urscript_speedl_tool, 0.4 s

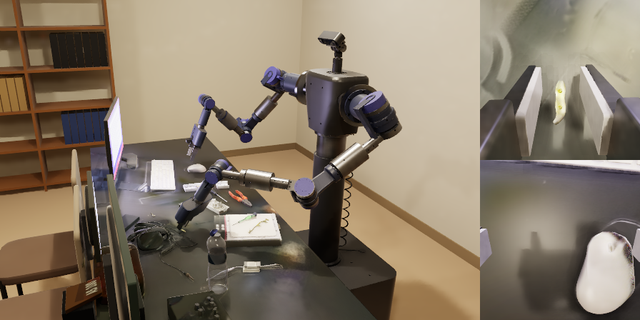R -271 779 2194, -36 93 -9, -27 0 96, 90. L -241 865 1572, -45 84 31, 58 1 82, 24. Camera 890, 0 34 94, 100 0 0

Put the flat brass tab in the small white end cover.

speedl(in_tool([0.000, 0.000, 0.000, 0.00, 0.00, 0.00]), a=5) # right
rq_move(0) # right
speedl(in_tool([-0.003, 0.000, 0.006, 0.00, 0.00, 0.00]), a=5) # left
rq_move(188) # left
